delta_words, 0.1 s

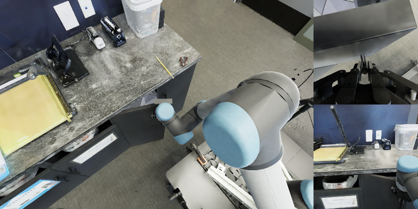R 33 906 373, 0 95 31, 100 0 1, 11. Camera 1147, 0 89 45, 100 0 0

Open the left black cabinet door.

R right 3 up 2 near 16 cw 4 close 11
